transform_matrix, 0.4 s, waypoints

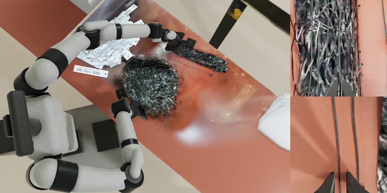R 278 28 12, 1 -1 -100, 99 11 1, 10. L 602 269 28, 43 -35 -83, -63 -78 0, 3. Camera 312 -140 1368, 5 17 -98, 97 -23 0
right matrix: -0.113 0.994 0.010 0.278 0.994 0.113 -0.009 0.028 -0.010 0.008 -1.000 0.012; gripper: 0.010
left matrix: 0.647 -0.628 0.432 0.602 -0.519 -0.778 -0.354 0.269 0.558 0.005 -0.830 0.028; gripper: 0.003

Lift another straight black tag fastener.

right matrix: -0.126 0.992 -0.001 0.275 0.992 0.126 0.002 0.029 0.002 -0.001 -1.000 0.008; gripper: 0.000
left matrix: 0.654 -0.625 0.426 0.600 -0.517 -0.781 -0.351 0.271 0.552 0.009 -0.834 0.030; gripper: 0.015
